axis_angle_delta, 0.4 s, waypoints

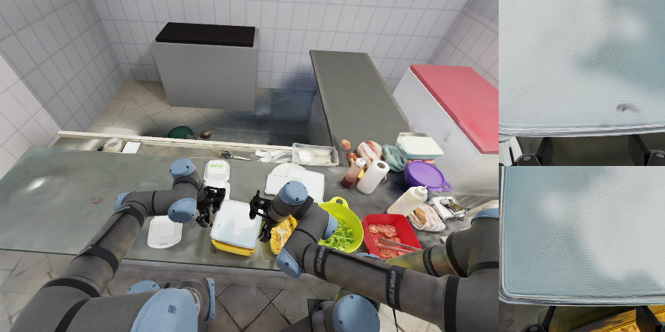R 296 -41 105, 4 24 -97, 99 -16 0, 73. L 331 160 108, -4 -25 -97, -99 16 0, 73. Camera -89 11 963, 64 2 -77, 6 -100 3

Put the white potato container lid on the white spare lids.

right position: 0.1 0.3 1.7; rotation: 0.95 -0.30 0.05 0.7; gripper: 7.3
left position: 0.0 -0.2 1.4; rotation: -0.97 -0.20 -0.17 0.3
